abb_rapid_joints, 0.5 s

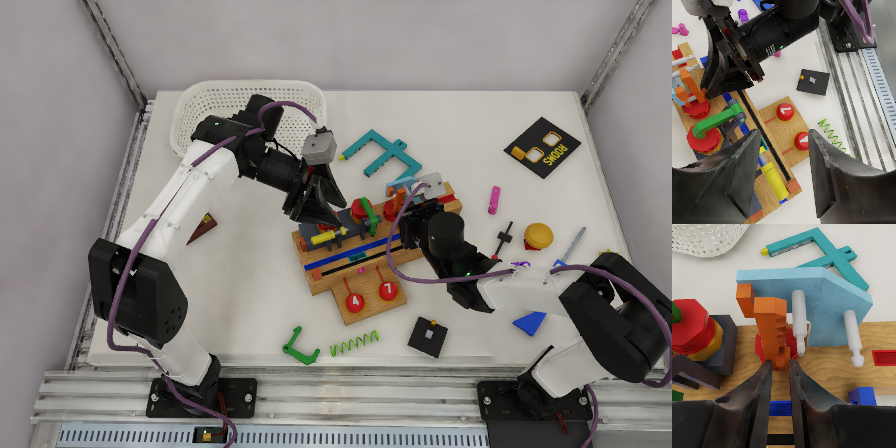R joints 41 85 30 40 19 8, 338 -74 112, 90 36 -26, 36 -93 -5, 16. L joints -21 93 90 -66 69 59, 252 53 259, -21 -92 -33, -97 17 15, 40. Camera -182 46 958, 50 1 -86, 1 -100 -1
T_ROB_R: MoveAbsJ [40.9,85.2,29.8,40.1,19.1,8.0], vmax, fine, tool0;
T_ROB_R: g_MoveTo 15.8;
T_ROB_L: MoveAbsJ [-21.2,93.3,89.7,-65.6,68.6,58.9], vmax, fine, tool0;
T_ROB_L: g_MoveTo 39.6;

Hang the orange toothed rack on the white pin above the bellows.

T_ROB_R: MoveAbsJ [39.7,88.2,32.8,40.1,17.6,7.5], vmax, fine, tool0;
T_ROB_R: g_MoveTo 0.2;
T_ROB_L: g_MoveTo 39.8;
